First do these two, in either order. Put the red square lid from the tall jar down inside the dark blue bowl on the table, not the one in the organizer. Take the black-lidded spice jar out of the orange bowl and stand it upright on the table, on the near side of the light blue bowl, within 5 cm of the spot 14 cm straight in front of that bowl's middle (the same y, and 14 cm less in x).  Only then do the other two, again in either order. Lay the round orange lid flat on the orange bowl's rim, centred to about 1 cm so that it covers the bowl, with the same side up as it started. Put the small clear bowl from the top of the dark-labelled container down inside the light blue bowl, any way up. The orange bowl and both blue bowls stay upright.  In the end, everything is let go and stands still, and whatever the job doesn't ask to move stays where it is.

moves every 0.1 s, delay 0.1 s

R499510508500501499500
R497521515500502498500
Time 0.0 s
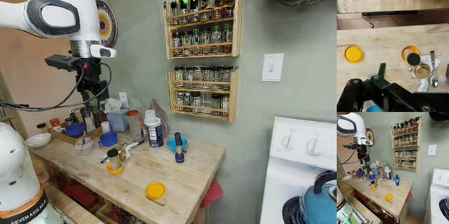C522 R428550387487599501420489559086e350488305

R496532524500503497500
R494539530499504496500
R493541533500504496500
R494531526500504498500
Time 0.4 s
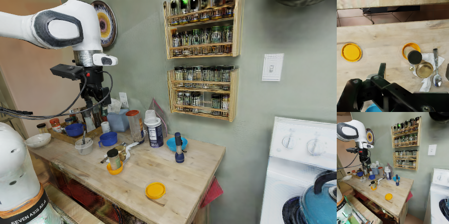C522 R428558392491600501421492560086e351486306

R494531525500504498500
R495532526501504498500
R494536529501504497500
R494531525501504498500
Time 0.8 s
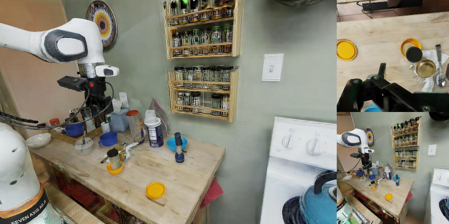C522 R427568399494600500422495563086e353484310

R494533524500504498500
R495536524500504497500
R495540525500504497500
R495534520500504498500
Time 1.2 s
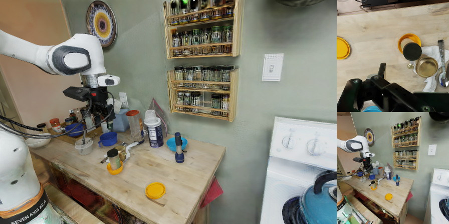C522 R426578406497600500424498565086e356481314

R495535517501503499500
R497533515501503499500
R497532513501503499500
R497529511
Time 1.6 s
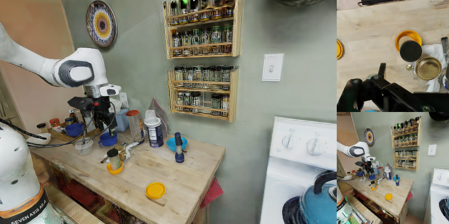C522 R425588410499600500425500566086e360478320

R496524510
R497516509
R497513507
R498511506
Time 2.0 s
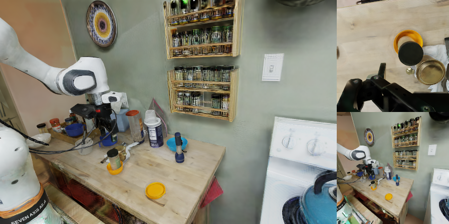C522 R424595412500600499425500566086e363476325

R497511505
R497511504
R497511504
R497511504
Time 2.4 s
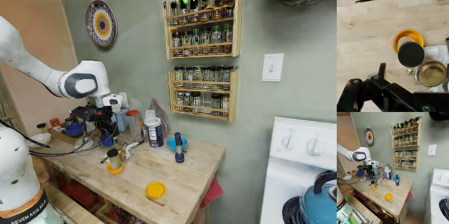C522 R425598412500600499425500567086e365475328

R497509504
R497506504
R497504504
R497502504
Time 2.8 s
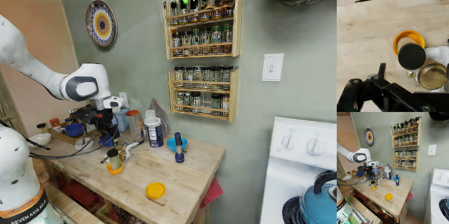C522 R425601412500600499425500567086e366474329

R497501504
R497500504
R497500504
R497500503
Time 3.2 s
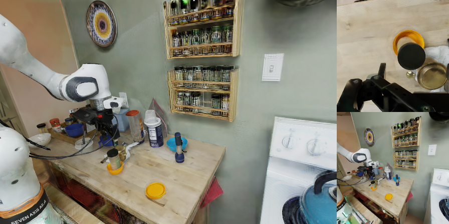C522 R424601412499600499426500567086e366474329

R498501502
hold
hold
hold
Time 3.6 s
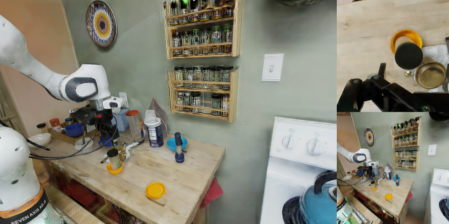C522 R424601413499600500426499567086e366474330

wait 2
R501511499
R501522499
R501530498
R501533498
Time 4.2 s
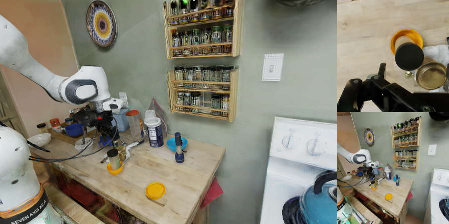C522 R424604413500600501426499568086e367474331

R501530498
R502525499
R502518500
R502514500
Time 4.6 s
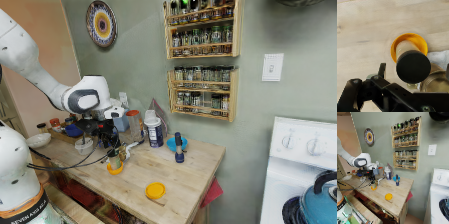C522 R424612412500600501426499568086e371473337

R502511500
R502511500
R502511500
R502511500
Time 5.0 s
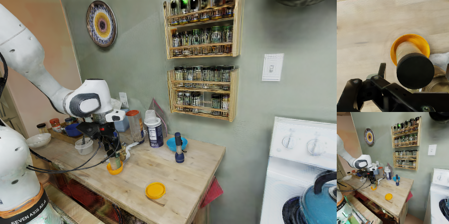C522 R424615413500600501426499568086e374472341

R502510499
R501507499
R501504499
R502502499
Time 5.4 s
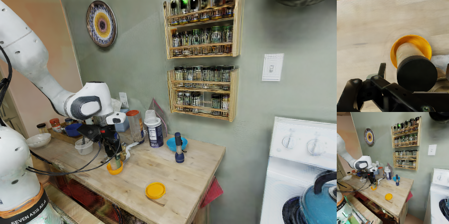C522 R424618413499600500426499568086e376472343

hold
hold
hold
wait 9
R500500501500499500460
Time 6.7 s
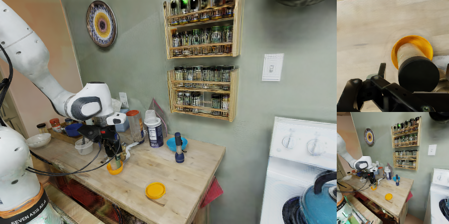C522 R424618412499600500427499568086e376472344

R500500501500499500460
R500500501500500500460
R500500501500500500460
R500500501500500500460
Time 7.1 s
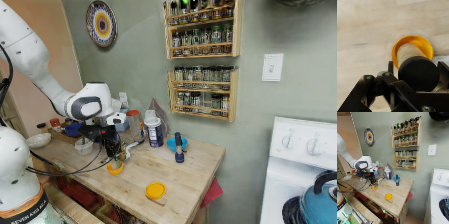C522 R424618412499600500426499568060e376472344

R500500500500500500460
R500500500500500500460
R500500500500500500460
R500500500500500500460
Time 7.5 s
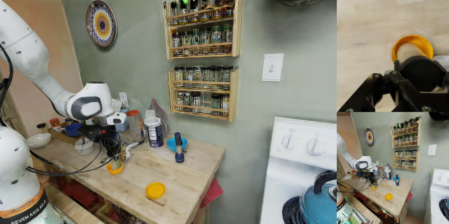C522 R424618413499600500426499568050e376472344

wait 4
R500489500
R500477500
R503463500
R506451499500501500490
R518450498500502500490
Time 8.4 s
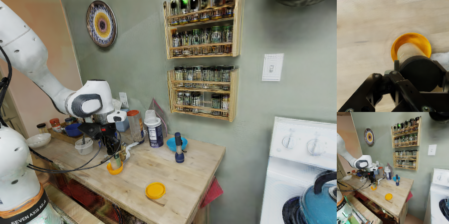C522 R425615413499600500426499568050e375472342

R529455496500503499490
R530466495500503499490
R536477496499503500490
R540485498499503500490
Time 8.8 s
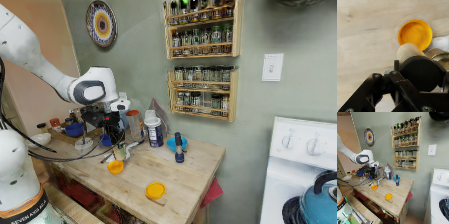C522 R432603414500600502428499570050e371473336

R544489500498503501490
R548495502497503501490
R549500504497503501490
R550503506497503501490
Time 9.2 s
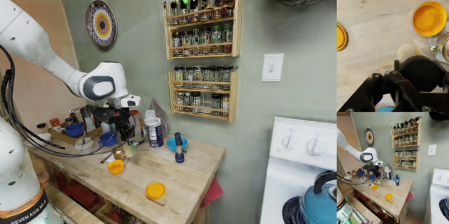C522 R445600414500600503431498573050e375473340

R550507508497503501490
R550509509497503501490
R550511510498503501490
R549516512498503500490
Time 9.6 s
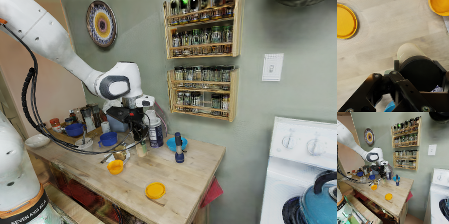C522 R458602416500600502434499575050e384473349

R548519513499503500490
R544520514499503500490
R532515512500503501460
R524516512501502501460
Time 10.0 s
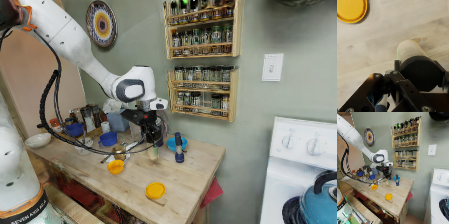C522 R472608417500600500436500577049e394475358

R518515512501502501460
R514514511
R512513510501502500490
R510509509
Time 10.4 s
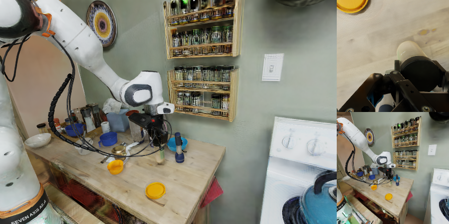C522 R477614419500600499438501578049e400478364

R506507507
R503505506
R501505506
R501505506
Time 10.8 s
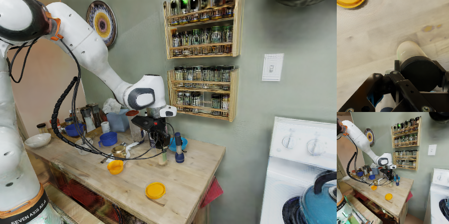C522 R479617420500600498438501579049e403480366

R500506506
R500504506
R500501506
R499501505
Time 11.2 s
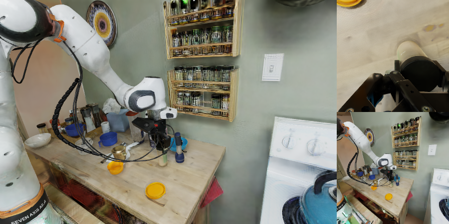C522 R480619420500600499438501579049e404481367

R499501505
R499501505
R498501504
R498501503
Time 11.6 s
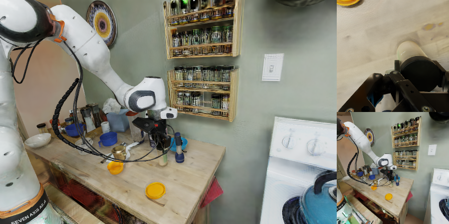C522 R480619420500600500439500579049e405481368

R498500503
R498500502
R498500502
R498500502500500501538
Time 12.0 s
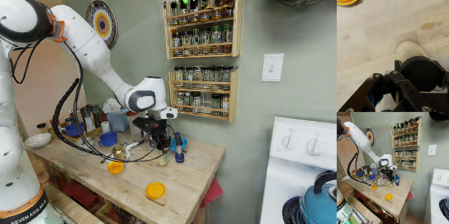C522 R480619421500600500439500579049e405481368

R498500501500500501538
R499500500500500501538
R500499499500500500531
R501486499500500500522
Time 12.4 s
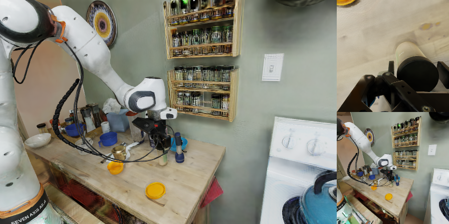C522 R479620421499600500439499579068e405481368

R501474499500500500514
R498458501500499500505
R493446502500498500500
R483437510499495500500
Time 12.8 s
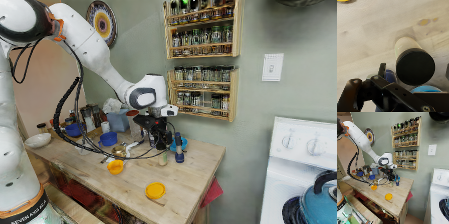C522 R480615423499600501439499579086e403480367

R474434517499493500500
R466436525498492500500
R462440529498492499500
R461446532497492499500
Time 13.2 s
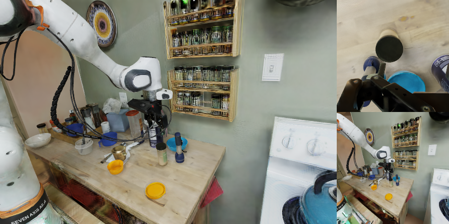C522 R474598431498600503433496574086e396476361

R461451533496493498500
R464460530496494498500
R469468527496495498500
R473473523496496498500
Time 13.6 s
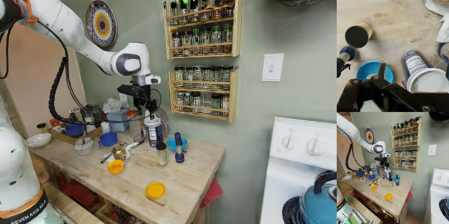C522 R462584445498600504426496567086e390475359

R475478522496497498500
R475481524496497498500
R474483525496497498500
R476487524496497498500
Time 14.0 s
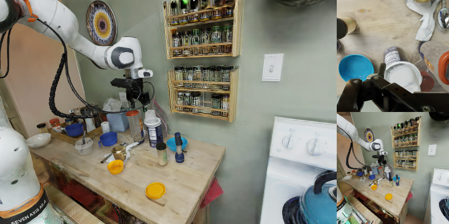C522 R452578454497600503422496562086e388475360

R480492522496498498500
R485496518496499497500
R490498513496500497500
R494498509496501497500
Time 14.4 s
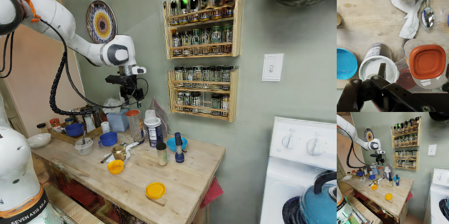C522 R444576463497600503419496558086e388475362

R498498504496501498500
R500497502496501498500
R500497501496502497500
R499497502497502497500
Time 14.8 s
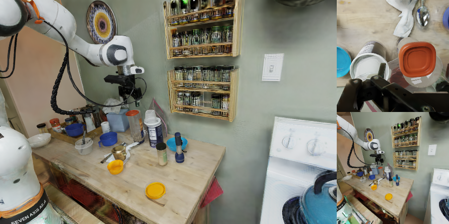C522 R441576466497600503418496557086e388476364

R498497502497501497500
R498497502497501497500
R499497501496501497500
R501497499496502497500
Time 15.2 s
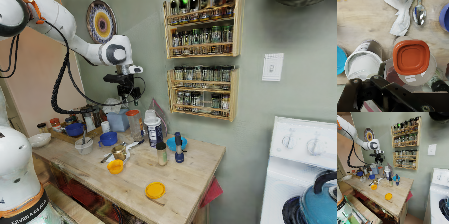C522 R439576469497600503417496556086e388476364

R503498497496502497500
R505498496497503497500
R506498494497503497500
R506498494497503497500
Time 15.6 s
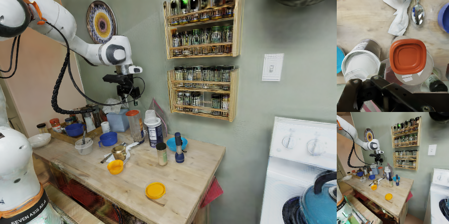C522 R439576470497600503417496555086e388476365

R505498494497503497500
R504498495497502498500
R503498496
R501498498
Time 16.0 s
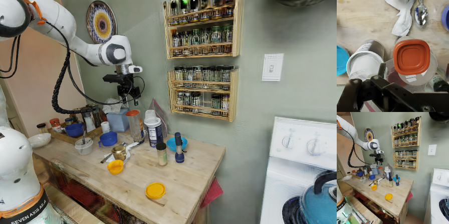C522 R440575468499600501418499557086e388476365

hold
hold
hold
hold
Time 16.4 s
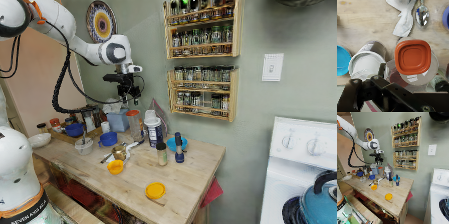C522 R440575468499600500418499557086e388476365

R500509502500497500500
R499517503500494500500
R499517503500494500500
R500520504501493500500
R502519505502493500500
R502518504502493499500
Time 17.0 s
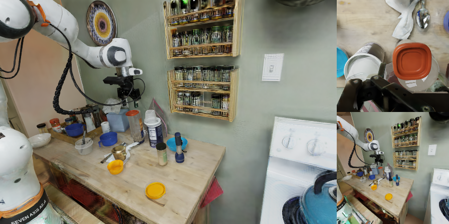C522 R439579469499600498416500555086e389477367

R502517503502493499500
R501513502502494499500
R500511501503496499500
R500511501503497499500
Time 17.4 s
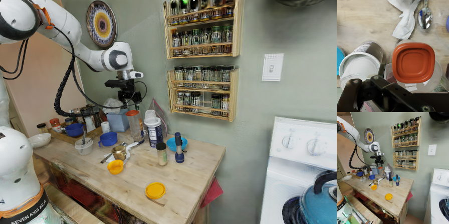C522 R439583469499600497414500551086e390478369

R500512500503497499500
R500513500503497500500
R501511500502497500500
R501508500502497500500
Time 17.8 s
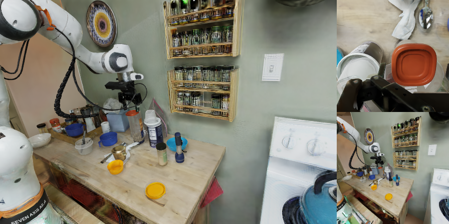C522 R439585469499600498414500551086e391478370

R501505500503497499500
R501503501503497499500
R501503500503497499500
R500502499502498500500
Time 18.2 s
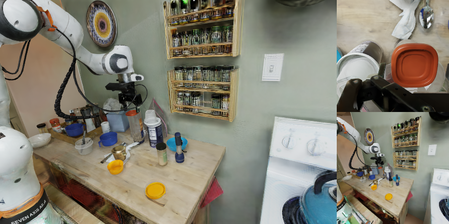C522 R439587470499600498414500550086e391478370

R500501498
R500499498
R500498498
R500497498
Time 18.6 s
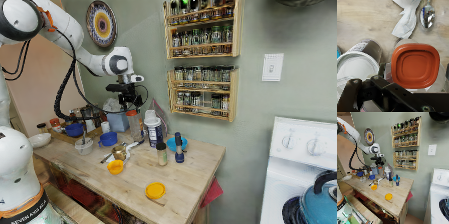C522 R440588470500600499413500549086e391478370

R499497498
R499498499
hold
hold
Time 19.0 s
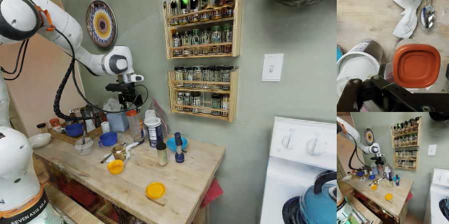C522 R440587469500600500413500549086e391478370

R498501500
hold
hold
hold
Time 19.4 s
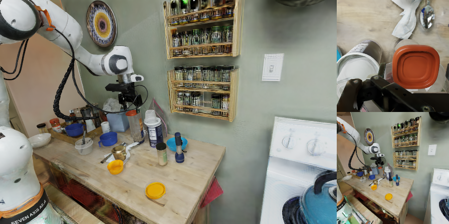C522 R439587469499600500413499549086e391478369

hold
R500500501500500500460
R500500501500500500460
R500500501500500500460
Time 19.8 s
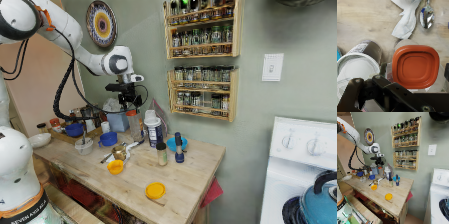C522 R439587469499600500413499549079e391478369

R500500501500500500460
R500500501500500500460
R500500501500500500460
R500500501500500500460
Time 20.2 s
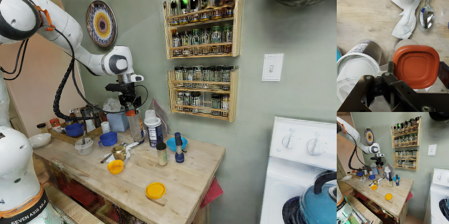C522 R439587469499600500413499549065e391478369

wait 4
R499489501
R497477501
R484471503500499500490
R470467504499498500490
R470474503
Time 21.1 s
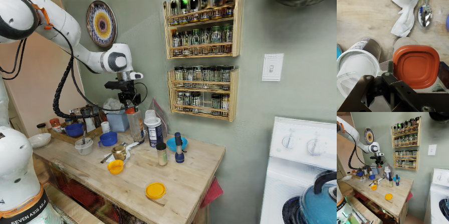C522 R438583470499600501412499548065e390477368

R463485504499499500490
R459496505498500500490
R459503504
R457513503498500500490
